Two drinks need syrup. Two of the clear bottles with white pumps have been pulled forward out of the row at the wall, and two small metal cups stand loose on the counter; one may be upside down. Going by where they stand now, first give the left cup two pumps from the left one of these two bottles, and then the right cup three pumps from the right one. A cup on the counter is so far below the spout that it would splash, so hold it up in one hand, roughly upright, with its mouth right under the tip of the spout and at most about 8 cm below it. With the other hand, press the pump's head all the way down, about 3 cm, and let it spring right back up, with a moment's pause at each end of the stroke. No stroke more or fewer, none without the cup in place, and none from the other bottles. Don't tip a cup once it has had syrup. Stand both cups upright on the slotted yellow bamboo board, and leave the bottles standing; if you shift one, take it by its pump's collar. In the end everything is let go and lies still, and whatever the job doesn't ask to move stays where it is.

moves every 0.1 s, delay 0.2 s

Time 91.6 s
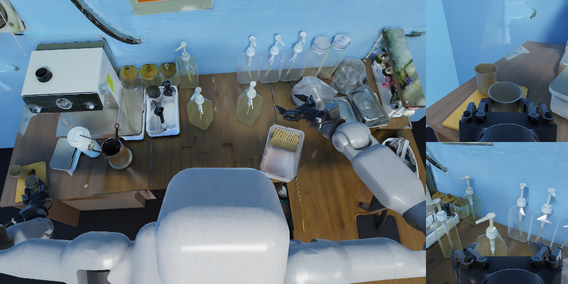C566 R566742399453550573584500554089e634681259 L302808341450540577584501554051e354691261

hold
hold
hold
L501501501500500500531
L501501500500500500531
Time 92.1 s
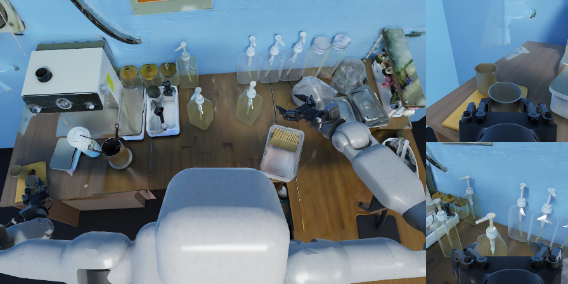C566 R566742399453550573584500554089e634681259 L302808341450540577584501554051e354691260

L500501500500500500526
L499500499500499500509
hold
hold
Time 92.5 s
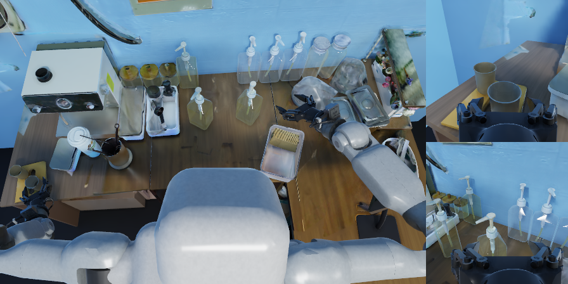C566 R566742399453550573584500554089e634681259 L303808341450540577584501554080e354692260

hold
hold
L504493494498500499510
L508486489497500499510
